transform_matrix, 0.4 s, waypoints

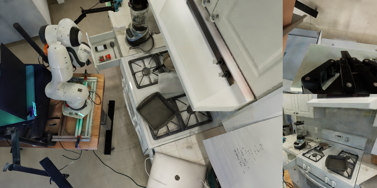R -15 428 -112, 19 9 -98, -46 89 -1, 1. Camera 457 -399 1404, -1 34 -94, 100 2 0
matrix: -0.869 -0.455 0.192 -0.015 -0.447 0.890 0.088 0.428 -0.211 -0.009 -0.977 -0.112; gripper: 0.001

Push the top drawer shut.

matrix: -0.871 -0.455 0.184 -0.016 -0.446 0.891 0.089 0.429 -0.204 -0.005 -0.979 -0.112; gripper: 0.000
